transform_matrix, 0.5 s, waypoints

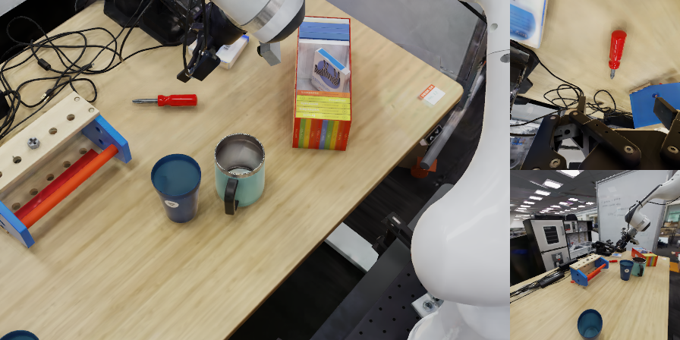R 693 -152 122, 47 42 -78, -66 75 1, 88. Camera 17 421 1101, 35 -41 -84, -75 -66 1
matrix: -0.589 -0.657 0.470 0.693 -0.504 0.754 0.421 -0.152 -0.631 0.011 -0.775 0.122; gripper: 0.088

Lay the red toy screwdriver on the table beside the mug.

matrix: -0.586 -0.655 0.477 0.697 -0.508 0.756 0.414 -0.154 -0.631 0.000 -0.776 0.121
